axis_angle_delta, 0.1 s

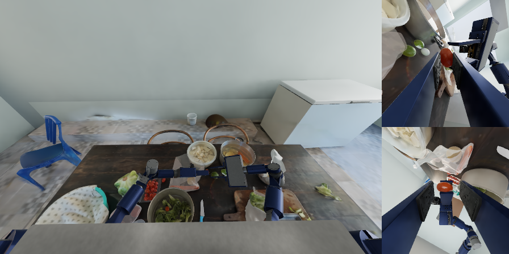R 487 -134 195, 21 84 -49, -90 -3 -44, 41. L 490 -95 186, 16 -95 -26, -41 -31 86, 17. Base. Camera 115 -2 858, 76 -1 -65, -1 -100 0

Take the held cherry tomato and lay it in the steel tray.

right position: 0.3 1.2 -0.6; gripper: 3.9
left rotation: 0.17 0.45 -0.88 0.1; gripper: 1.6
base: 0.0 0.0 0.0
